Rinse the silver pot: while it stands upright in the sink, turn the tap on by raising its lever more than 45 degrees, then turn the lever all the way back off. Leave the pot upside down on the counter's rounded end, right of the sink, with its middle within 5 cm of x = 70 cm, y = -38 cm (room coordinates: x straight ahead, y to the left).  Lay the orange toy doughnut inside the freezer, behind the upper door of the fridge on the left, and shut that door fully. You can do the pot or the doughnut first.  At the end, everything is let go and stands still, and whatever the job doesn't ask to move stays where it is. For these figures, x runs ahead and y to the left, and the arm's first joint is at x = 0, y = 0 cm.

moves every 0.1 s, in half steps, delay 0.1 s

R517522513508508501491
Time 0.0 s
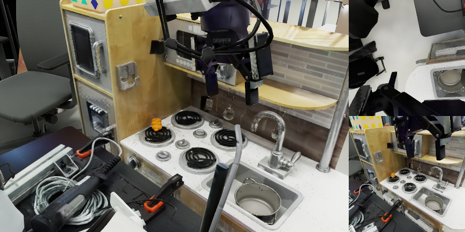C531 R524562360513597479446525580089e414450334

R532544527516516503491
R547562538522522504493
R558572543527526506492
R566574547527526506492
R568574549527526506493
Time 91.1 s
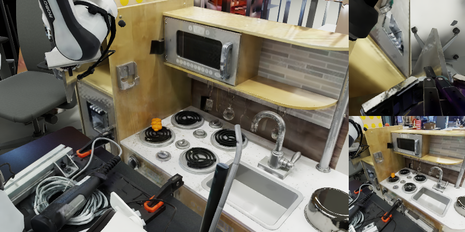C531 R419595473481586548409503460000e430463381

R444494503497502510500
R450494506497502510500
R457494510497500508500
R457494512497500508500
R459494513497500508500e503508514
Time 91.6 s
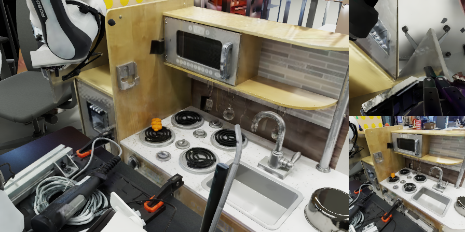C531 R409595472477586546408497460000e428463382

R461496515499500508500e507510513
R467498515499500508500
R475500514498500506500
R477502514497500506500
R477502516497500506500
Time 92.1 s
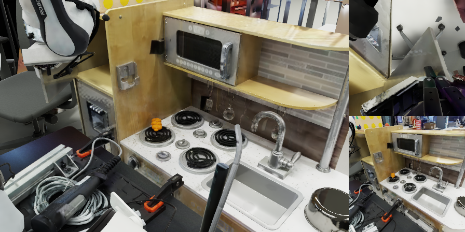C531 R404594472475586545409495459000e428463382

R479502516498500506500
R481504516498500506500e511514517
R485508513498500506500
R489508513498500506500
R495508512
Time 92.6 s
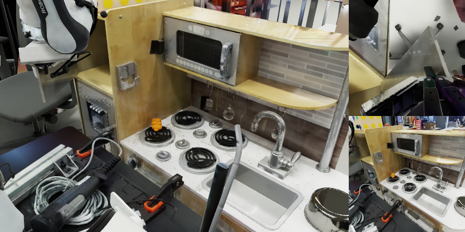C531 R402593472474586545409494459000e428463382

R495508512
R495506512
R497504512
R497500512
R497498506
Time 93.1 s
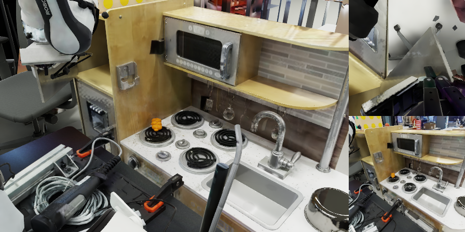C531 R401594473473586544409492460000e429464383

R496498500
R496498496
R496498494
R498498494
R498498496
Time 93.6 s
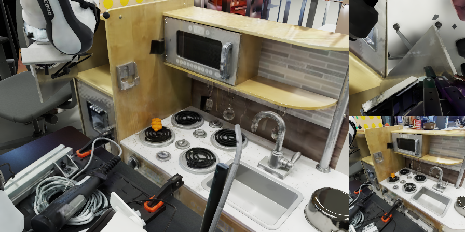C531 R401594474472585544409492460000e429465384

R500500496
hold
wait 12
R532500493500502498500
R559502487500506498500
R587502481500506498500
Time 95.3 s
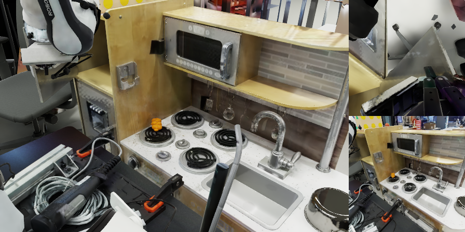C531 R402594474472585544409491460000e430465384

R575500480
R577502480502506498500
R577504482502506498500
R583506481502508498500
R565502487502508498500e533498481
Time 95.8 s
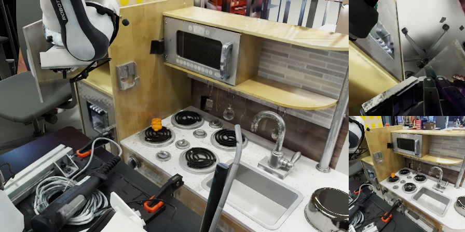C531 R417596471475586545407492464000e435465382

R569504490502508498500e537502483
R574508492504508498500
R586516493502508496500
R566516495502506496500
R566522497500508498515
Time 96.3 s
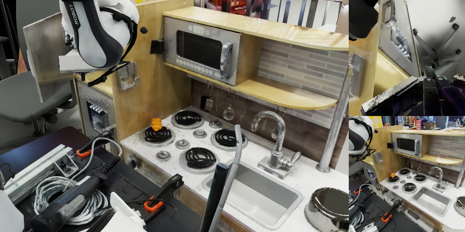C531 R432597468479585547405493470000e442465379

R568526500502508498515
R583530503502508498512
R569526506502506498500
R573530508502506500512e551530506
R576532516502508500512e557534507
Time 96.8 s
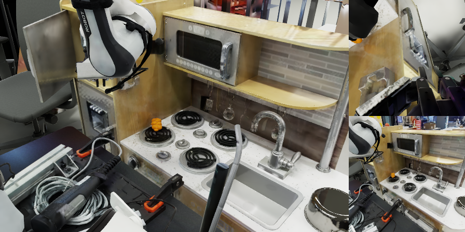C531 R445600465483586548403495475016e448467378

R586536519502508500510
R572534518
R572540522502504498513
R572544526502506498513e555546512
R581550528502506496511
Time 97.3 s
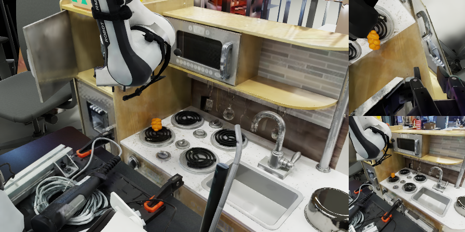C531 R459605465485586550402494481035e456472378

R566544525502504496500
R569552530502504496514
R567558537502506496514
R576566542502508496511e559568515
R559556539502506496500
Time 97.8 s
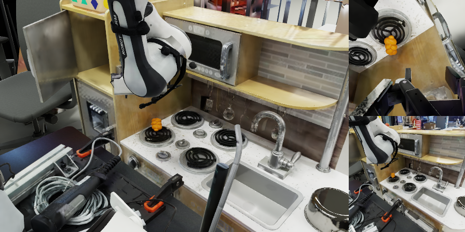C531 R471612467489586551401496486054e463478379

R556562546502508496512
R552570550502508496512
R557578558502508496510
R544566551502508498500
R537572557502508498500e547582512
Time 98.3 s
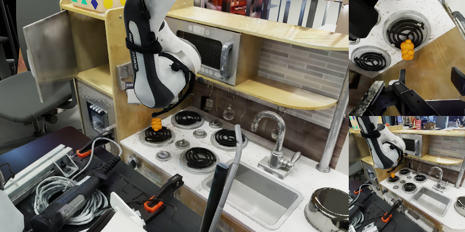C531 R481621472493586551400497491067e471488381

R531578566502508498500e554592504
R528582570504508498500
R523572558504506498500e554594494
R515568555e544590498
R512560551
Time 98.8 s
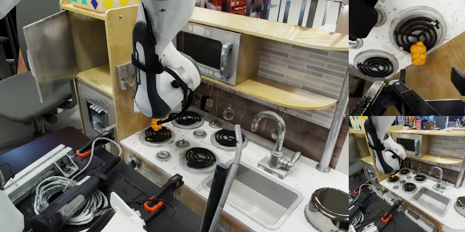C531 R485632480496586552400498496067e478500382

R512554547
R508548544
R503542540
R501538536
R501534532
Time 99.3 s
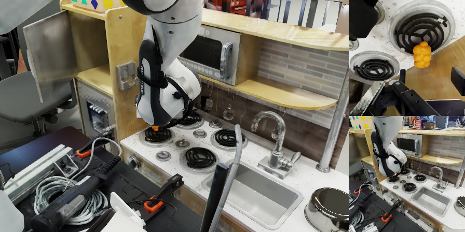C531 R486639486496584553400497496067e482509382

R502534530498502496500
R502534528
R502534528
R502530524
R502526520
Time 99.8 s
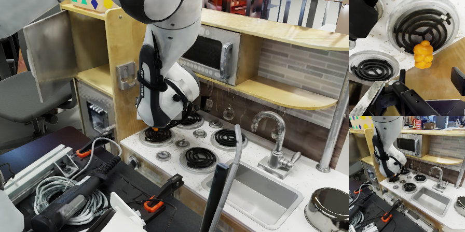C531 R485641489496584554400498497067e482513384

R503524514
R503520512
R503520510
R501518508
R500512506
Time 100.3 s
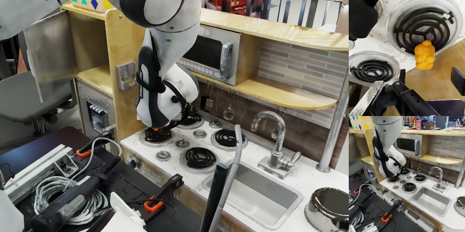C531 R485643490497585553400498497067e482514385

R502506504
hold
hold
hold
hold
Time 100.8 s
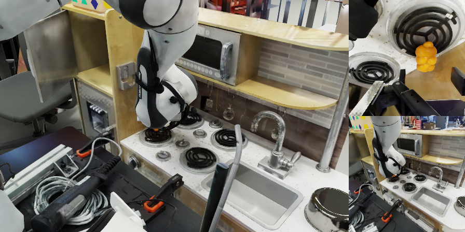C531 R486645491498585553400499497067e481516386

R498498498
R498498498
R498498498
R498498498
R498498498
R498498498
R498498498
R498498498
R498498498
R498498498
R498498498
R498498498
R498498498
R498498498
R495520510502498500495
R492538521506496500495
R492540523506496500500
R496550530506498500500
R505552534506500500500
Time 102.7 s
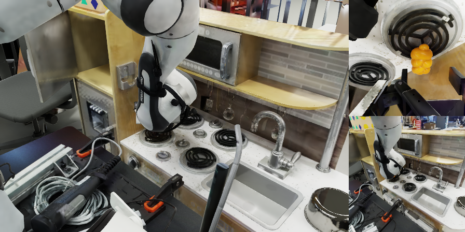C531 R483647492496584553400499494062e482519386

R505550536506500500500
R505546536508500497500e504572504
R505536532506498498500e502560502
R506532530
R512528525
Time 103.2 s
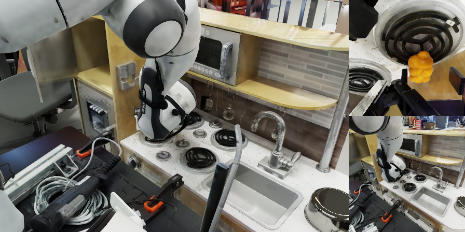C531 R482654495495583555400499492062e482527387

R512528523
R512524521
R508524523
R506526524
R506522522
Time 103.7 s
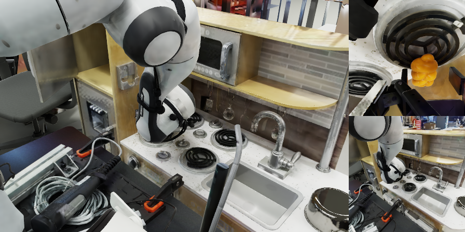C531 R483656496495583556400499493062e482530387

R506520520
R505516516502502496460
R507514513502502496460
R509514511500502496460e489514515
R511512511500504498460e489512513
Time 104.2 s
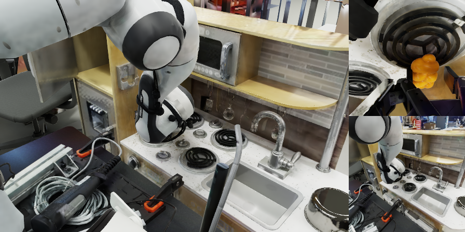C531 R482657498495582557400499492044e482532388

R509512509500504498461
R504512506500502500464
R502512502498502500464
R500512500498502500464
R498512496
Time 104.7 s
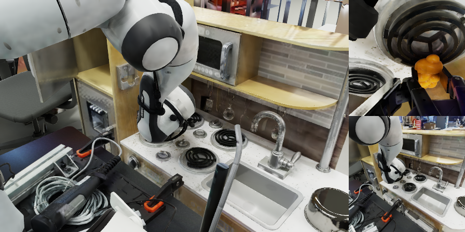C531 R484657500496582557400500493036e481533389

R498512494
R497512490
R497512490
R497512490
R497512490
R497512490
R497512490
R497512490
R497512490
R497512490
R497512490
R497488486
R499464482
R503428464498504498490
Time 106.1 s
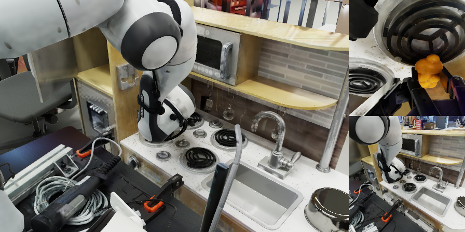C531 R484657500496582557400500494036e481532389

R508394447496508498490
R518362424496514498490
R524344406494518498490
R511378413492512499490
R504378403490512499490
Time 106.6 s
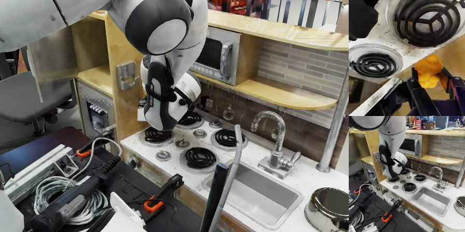C531 R488642495500581558400498502036e485521381

R500378400490514497490
R501364396490518497490e473334418
R499390412490514497490
R502384404490516495490
R495380396488518495490
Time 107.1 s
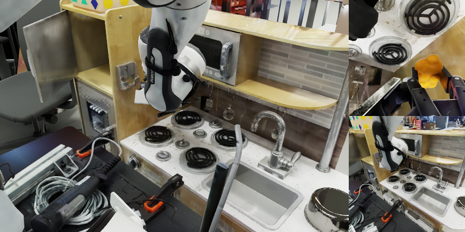C531 R491624484504582557401497511036e484500371

R487366391488518495490
R484392405488514495490
R448402406485506489490
R414412405483500485490
R389438417483494483490
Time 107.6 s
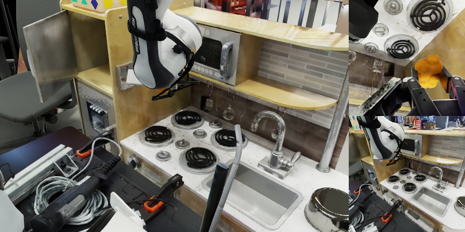C531 R491606474510584553402500520036e475481365

R384456427482492481490
R388476437482490479490
R422486448487492483490
R424494454489490483490
R422498460488488481490
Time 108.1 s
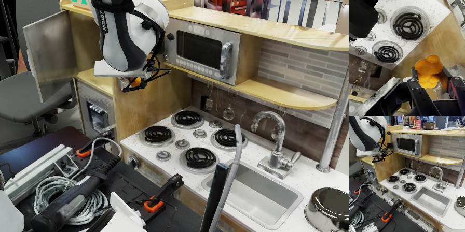C531 R472601468513587548401507515036e462469364

R411502461486484479490
R429498466489488483490
R425498468490488481490
R423496470490488481490
R413500471490486481490
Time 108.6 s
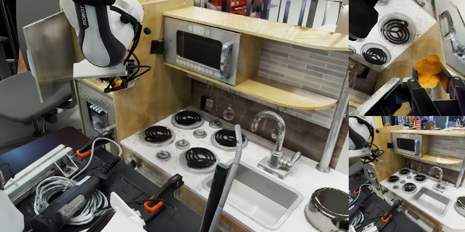C531 R458603467515588544401513507036e456466367

R409502487494488480490
R412504503501492482490
R427504510503494484490
R440508529509498489490
R452514546515500493490
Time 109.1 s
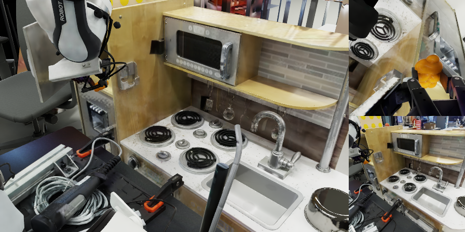C531 R442604470520587545402521502036e452465371

R466516547516500497490
R469518563518502501490
R468520573520504502490
R471516565518502503490
R468516571520502502490
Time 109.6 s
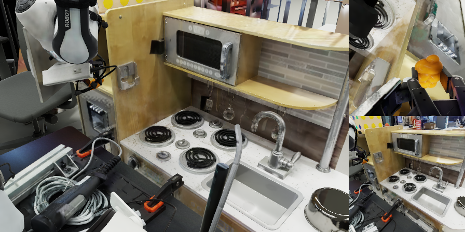C531 R437606480523582553403522508036e455471378

R466516579522504504490
R473510566520502502490
R478510574522504504490
R487508581524504504490
R491504563518502503490
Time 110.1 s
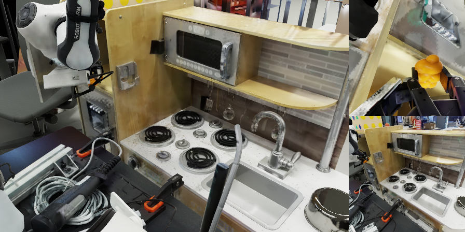C531 R433610493524575562403519515036e461480385

R500502568520502502490
R508500572520504502490
R507496558518502501490
R509496557518502501490
R508496553516502501490
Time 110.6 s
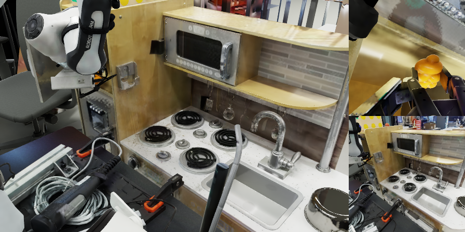C531 R435611505525568569403515521036e465489390

R508494553516502501490
R506494544512500501490
R503496536512500499490
R502498530510500499490
R502498526510500499490
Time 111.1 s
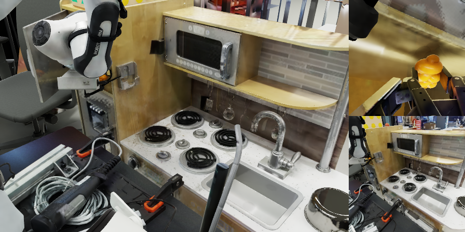C531 R437612513526563573404511524036e467496392

R502498524508498499490
R502498522508498497490
R501494516506498498490
R499498510506498498490
R496500504
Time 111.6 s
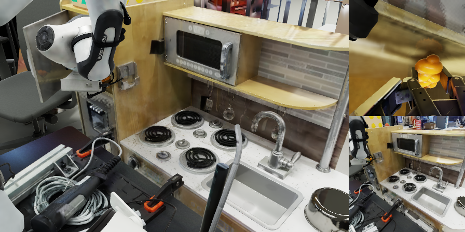C531 R439614517526561575404510526036e468499394

R496500502
R496498500
R496498498
R496498496
R496498496
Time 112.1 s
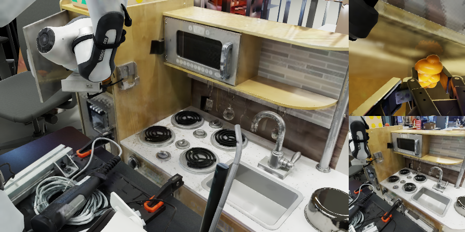C531 R439614518526560576404509526036e468501394

R496498496
R496498494
R498498494
R498500494
R498500494
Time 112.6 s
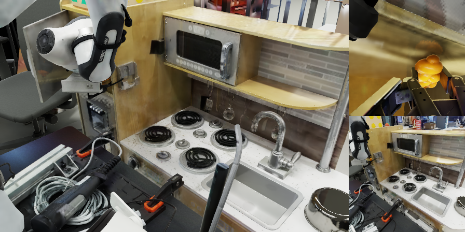C531 R438614518526559576404510525036e468501395

R498500494
R498500494498500500520
R498500494498500500520
R498500494498500500520
R502496498500500500513
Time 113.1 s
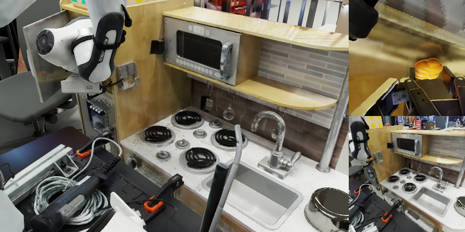C531 R438615517526559576404510525047e468501395

R506492503
R508490505
R508490505
R506490505
R506490505
R504494504
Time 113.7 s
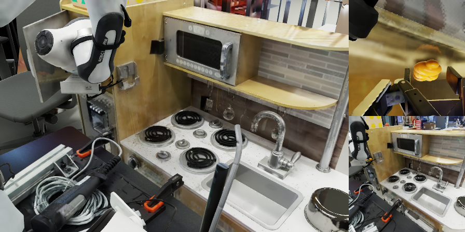C531 R438615517526559576404510525056e468500394

R502496502
hold
R493486483
R485470467
R473462442495500508495
R465458421489502515495
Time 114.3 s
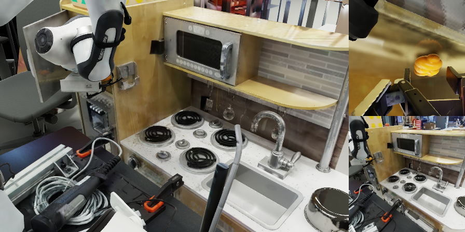C531 R437612516526559577404510525055e468498393

R458466405482504526488
R453474395477504534492
R465482417480504526494
R463484419480504528493
R457486417479504532493
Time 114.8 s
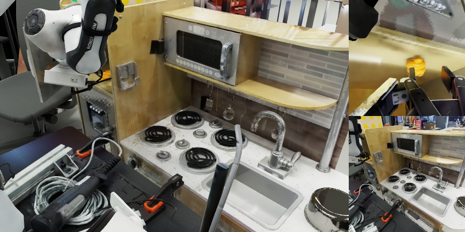C531 R431608503518570569404497528042e469490386

R462488433484502527494
R460486429484504529492
R455488421485506533492
R461488437486504529494
R456490431489508533495
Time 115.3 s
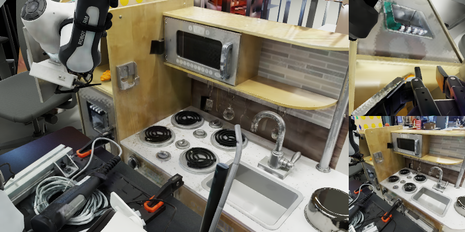C531 R424607491506579561407482532027e470486380

R452490428491512537495
R443494422493516543490
R439496419496520546494
R435498421498522548490
R430498425500522550495
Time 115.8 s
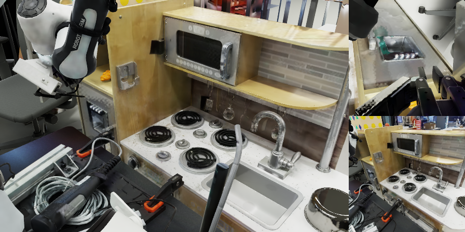C531 R416608477493582556417464543016e474486373

R428498430502522552492
R428496434502522554495
R429496438504524554491
R429494442504524554495
R447488466507518540500
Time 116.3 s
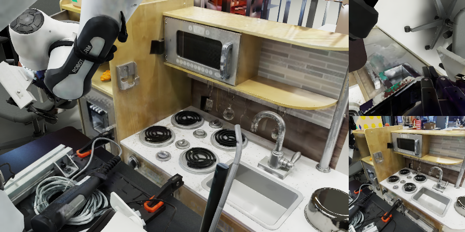C531 R405611461478580556438444555004e485496364

R441484495506514530500
R441484515508510521500
R438484525507508515500e528598500
R450484526507506511490e522582500
R454482532507504507498
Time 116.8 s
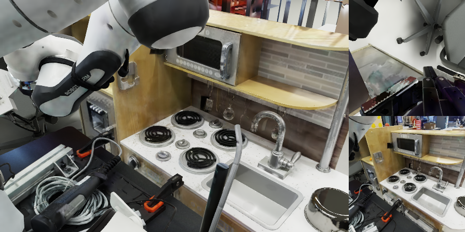C531 R396611457471576558452436560002e493510358

R463482533506502505498
R467482535508500501500
R471484537508498501500e503542518
R473484536506498500500e501538518
R475484538506498500500
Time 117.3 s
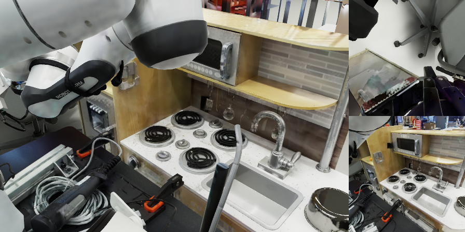C531 R390611458470575559455434560000e494517360

R475484538506498500500
R477486536506498502500
R483486534
R488486529
R492486527
